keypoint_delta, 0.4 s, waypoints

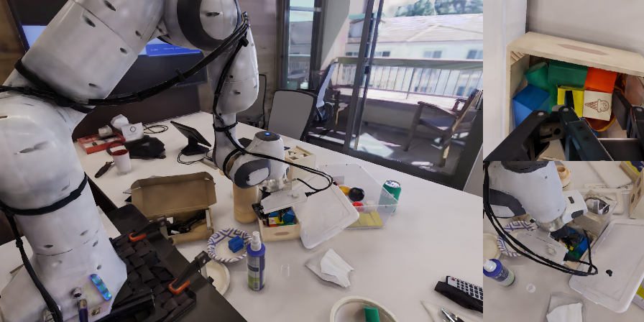R 95 576 707, 10 99 14, -96 13 -24, 43. Camera 632, -1 43 90, 100 3 0

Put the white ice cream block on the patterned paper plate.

R507496524492502499501500500
